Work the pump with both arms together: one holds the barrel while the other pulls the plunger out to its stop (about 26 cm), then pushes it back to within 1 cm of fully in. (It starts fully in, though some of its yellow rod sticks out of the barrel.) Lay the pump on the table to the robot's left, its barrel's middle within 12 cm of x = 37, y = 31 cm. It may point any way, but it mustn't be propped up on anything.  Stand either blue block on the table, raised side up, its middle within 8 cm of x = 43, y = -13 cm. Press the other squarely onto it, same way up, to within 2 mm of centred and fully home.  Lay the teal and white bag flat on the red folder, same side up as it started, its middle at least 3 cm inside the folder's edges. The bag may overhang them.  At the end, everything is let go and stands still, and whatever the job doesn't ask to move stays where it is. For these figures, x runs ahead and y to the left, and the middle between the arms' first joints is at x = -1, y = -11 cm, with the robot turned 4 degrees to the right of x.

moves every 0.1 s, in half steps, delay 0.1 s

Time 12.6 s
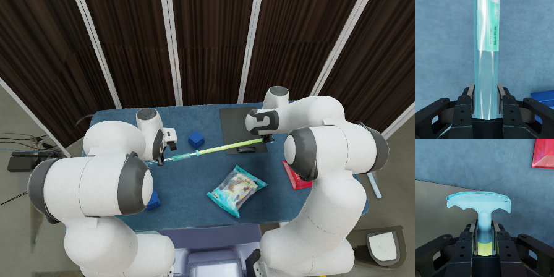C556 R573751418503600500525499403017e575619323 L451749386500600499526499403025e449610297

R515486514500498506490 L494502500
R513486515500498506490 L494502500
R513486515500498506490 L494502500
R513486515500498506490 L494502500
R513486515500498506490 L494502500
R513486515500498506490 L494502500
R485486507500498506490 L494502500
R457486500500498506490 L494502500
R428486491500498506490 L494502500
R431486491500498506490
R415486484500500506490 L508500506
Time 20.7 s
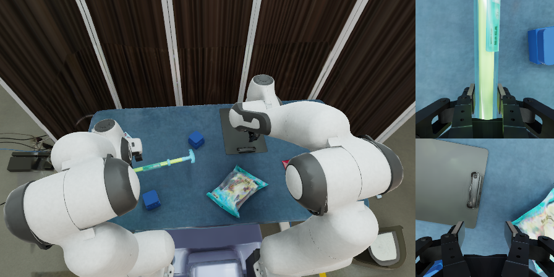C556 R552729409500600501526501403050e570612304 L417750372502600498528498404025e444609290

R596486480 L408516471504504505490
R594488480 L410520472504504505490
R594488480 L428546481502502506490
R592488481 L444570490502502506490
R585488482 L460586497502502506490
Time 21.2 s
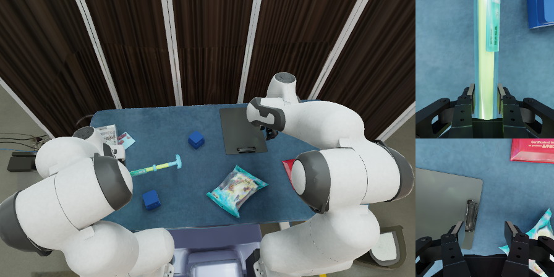C556 R571727410501600502526501403050e573611303 L403751365502600499527499404025e441610290

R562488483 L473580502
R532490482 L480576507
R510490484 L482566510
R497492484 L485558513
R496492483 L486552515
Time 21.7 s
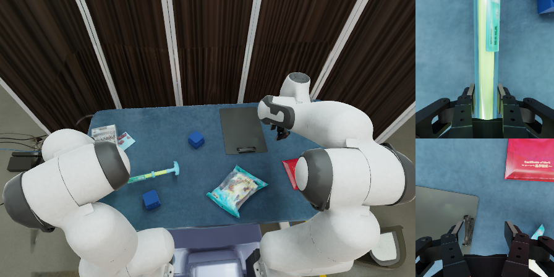C556 R581727410501600502526501403050e575611302 L400763363502600499527499404025e437612301

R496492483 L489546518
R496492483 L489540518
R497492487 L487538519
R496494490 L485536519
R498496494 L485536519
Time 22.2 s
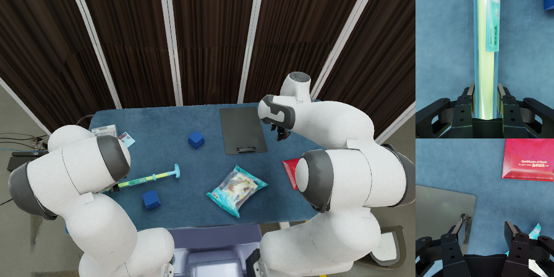C556 R581726409500600500526500404050e575611302 L401768363502600499527499404025e436614306

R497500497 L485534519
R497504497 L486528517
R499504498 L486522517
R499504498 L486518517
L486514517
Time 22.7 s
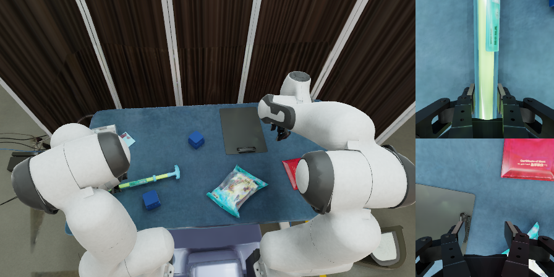C556 R581725408500600500527500404050e575611301 L400771363502600499527499404025e435616309

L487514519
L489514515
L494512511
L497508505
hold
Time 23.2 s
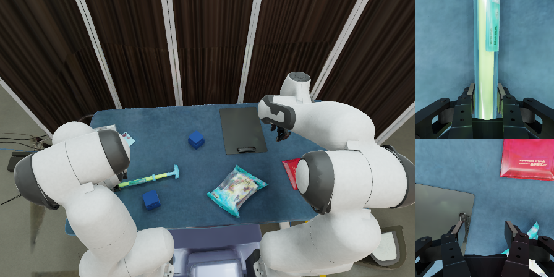C556 R581726408500600499527499404050e575611301 L399773365500600500527500404025e434617312

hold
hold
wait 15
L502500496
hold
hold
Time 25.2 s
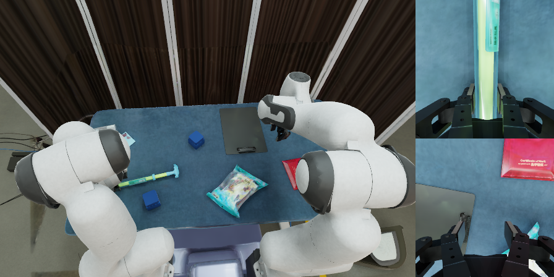C556 R580726408500600500527500404050e575611301 L399773365500600500527500404025e434617312

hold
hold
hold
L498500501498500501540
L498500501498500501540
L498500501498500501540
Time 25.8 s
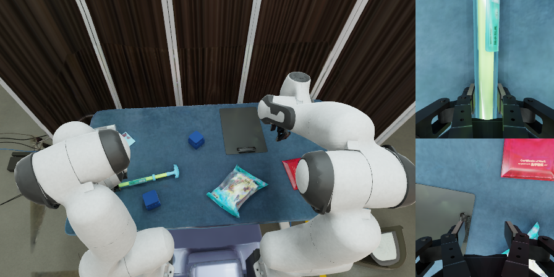C556 R580726408500600500527500404050e575611301 L399773365500600500527500404030e434617312

L500500500498500501540
L500500500497500500540
L500502500497502500533
L501502502497502500524
L501502502499502498515
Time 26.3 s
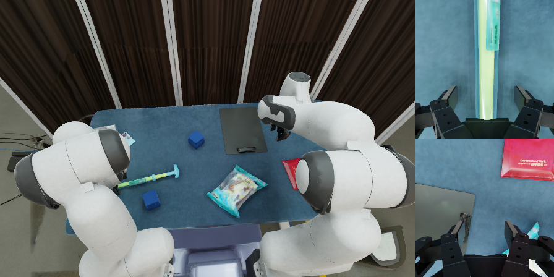C556 R580726408500600500527500404050e575611301 L399773365500600500527500404075e434617312

L500502500499500498506
L500502500
hold
hold
hold
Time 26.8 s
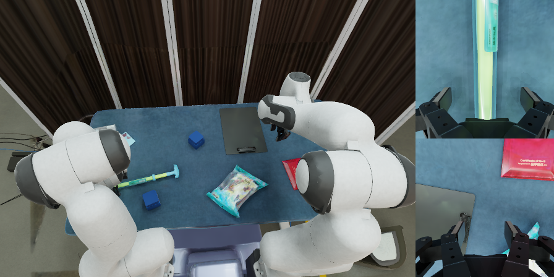C556 R580726408500600500527500404050e575611301 L399773365500600500527500404085e434617312

hold
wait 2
L500458500
L500414500
L506372498
L516346494
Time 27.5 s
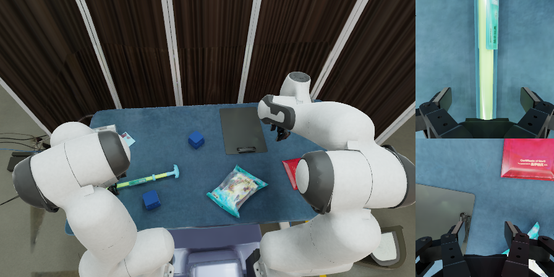C556 R580726408500600500527500404050e575611301 L398768365501600498527498404085e435615308

L550378481503498500500
L577422467500494500500
L597468453499492498500
L609498448497492500500
L609512448497492500500
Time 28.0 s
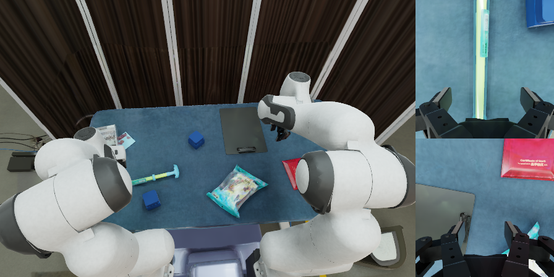C556 R580726408500600500527500404050e575611301 L406751363501600498530497405085e442609288

L605514451497492500500
L602512453497492500500
L599510456497492500500
L594510458500492500500
L575506467500494500500
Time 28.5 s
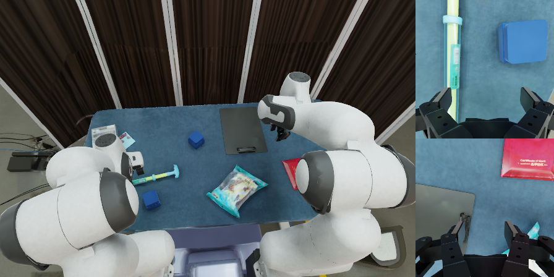C556 R580726408500600500527500404050e575611301 L423754356502600493535493407085e445609282

L564504470502492499500
L558504476503492497500
L557504477503494497500
L553504478503494497500
L547504481
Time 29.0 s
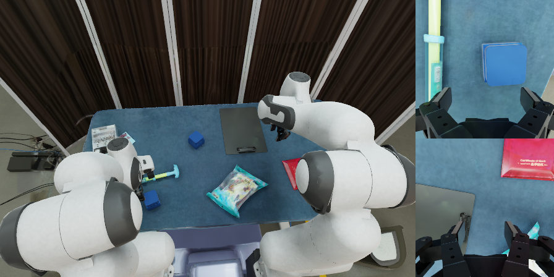C556 R580726408500600500527500404050e575611301 L432755352502600491538491408085e447608278

L541504483
L537502484503496497500
L534502487
L534502487
L534502487504496499500
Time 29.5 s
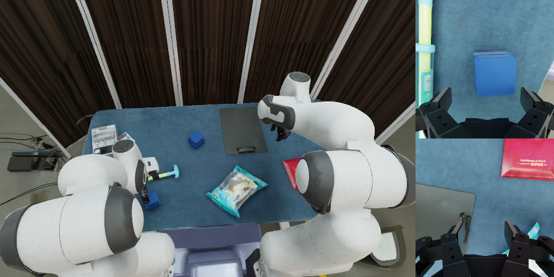C556 R580726408500600500527500404050e575611301 L437756350503599490539490409085e448608277

L529502488
L523502490
L518502493
L516502494
L514502495
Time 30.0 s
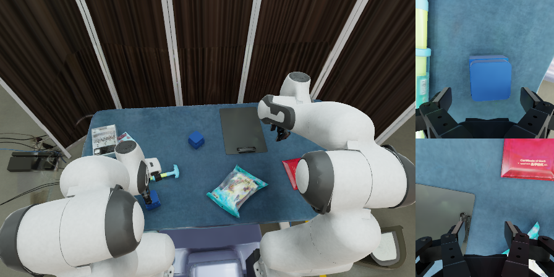C556 R580726408500600500527500404050e575611301 L439756349503599490540490409085e448608276

L514502495
L513500497
L509500498
L504500499
hold
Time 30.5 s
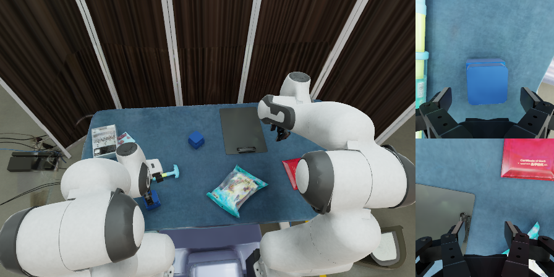C556 R580726408500600500527500404050e575611301 L441756348504600492541491409085e448608275

hold
hold
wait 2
L500514500
L502528499497498500500
L503544497
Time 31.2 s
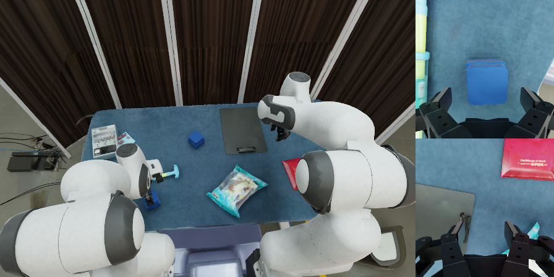C556 R580726408500600500527500404050e575611301 L441756348504600493541492409085e448608275

L503554495
L503556495
L502546496
L502540499
L500534503
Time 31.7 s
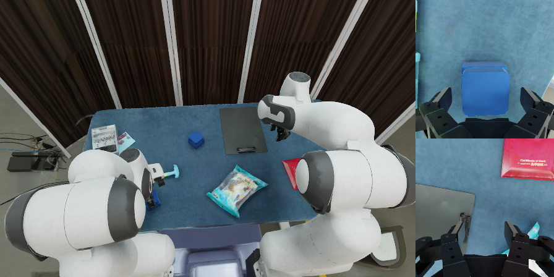C556 R580726408500600500527500404050e575611301 L442763347504600493542492410085e448609283

L500532503
L500530503
L498530504
L498530504
L498528504
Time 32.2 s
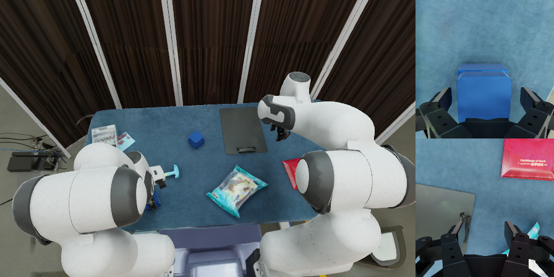C556 R580726408500600500527500404050e575611301 L442767346504600493543492410085e447609290

L497522505
L497516505
L497512508
L495510510
L495508510
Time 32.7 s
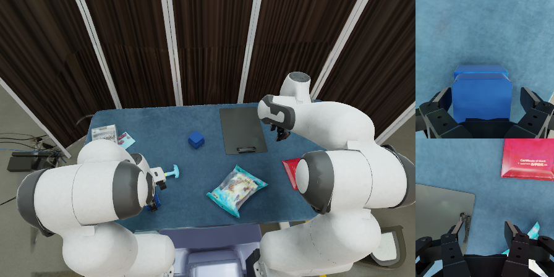C556 R580726408500600500527500404050e575611301 L442769346503600492543492410085e447610293

L497508508
L497506505
L497504503
hold
hold
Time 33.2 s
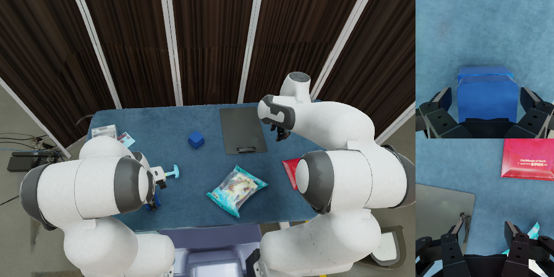C556 R580726408500600500527500404050e575611301 L442770347504600491541491409085e447610296

hold
hold
hold
hold
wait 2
L502498499501500502460
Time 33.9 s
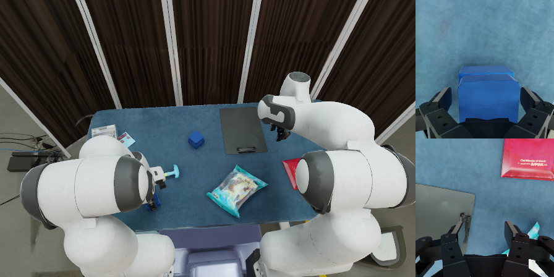C556 R580726408500600500527500404050e575611301 L442770347504600491541490409085e447610296

L502498499501500502460
L500498500501500502460
L500498497500500500460
L500498497500500500460
L500498497500500500460
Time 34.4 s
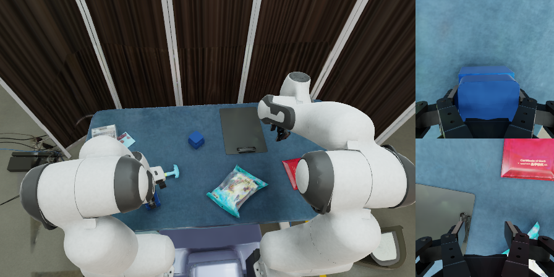C556 R580726408500600500527500404050e575611301 L442770347504600492541491409060e447610296

L500500497500500500460
L500500497500500500460
hold
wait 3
L501454502
L501410502
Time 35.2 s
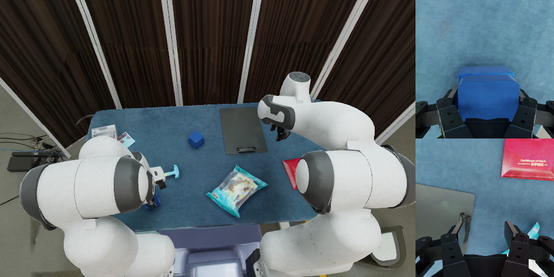C556 R580726408500600500527500404050e575611301 L442770347504600492541491409060e447610294

L524402516500498500490
L543408531504494502490
L557430538503494503490
L571460542500494503490
L579482548497494503490
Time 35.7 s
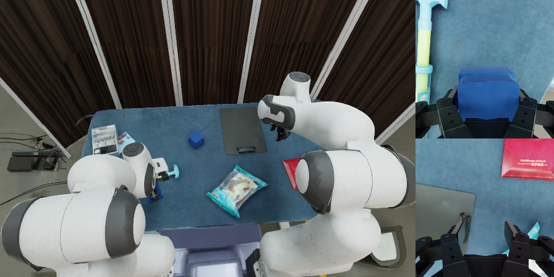C556 R580726408500600500527500404050e575611301 L447756352504600495542494410060e449608278

L584496554496492501490
L588502559494492500490
L591508562494490500490
L592510566494490500490
L593514567494490500490
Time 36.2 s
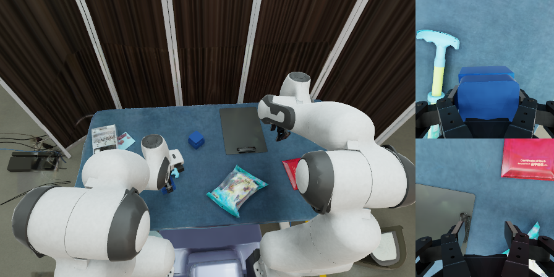C556 R580726408500600500527500404050e575611301 L461753361501600498545498411060e451608281

L593514567494490500490
L592516569494490500490
L592516569494490500490
L590516570496492501490
L589516569496492501490
